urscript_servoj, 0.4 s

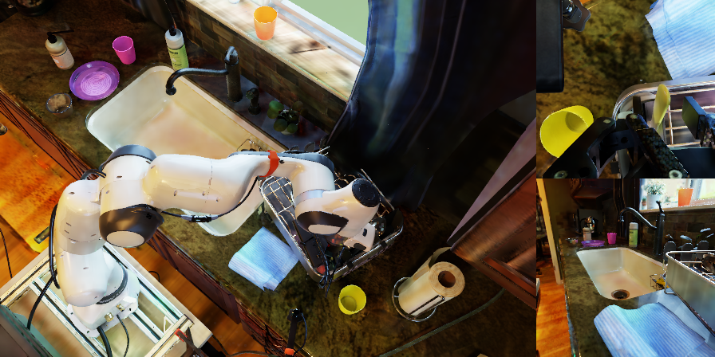R joints -29 21 -17 -94 2 102 -23, 428 -420 191, -21 9 -97, 39 92 0, 43. Camera 45 -585 1409, 34 31 -89, 68 -74 1
servoj([-0.4988, 0.3746, -0.2908, -1.6375, 0.0328, 1.7778, -0.4091])
rq_move(130)

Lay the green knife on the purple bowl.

servoj([-0.4960, 0.3541, -0.2896, -1.7145, 0.0345, 1.8592, -0.4076])
